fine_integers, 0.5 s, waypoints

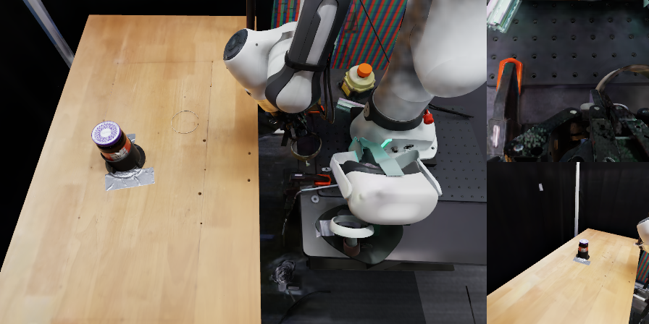R 182 4 31, -55 0 -83, 1 100 0, 4. Camera 320 480 745, 3 -46 -89, -100 -7 0
18226,381,3140,-179,-25578,0,440

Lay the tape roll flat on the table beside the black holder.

26834,-820,9188,-1958,-26199,-300,30
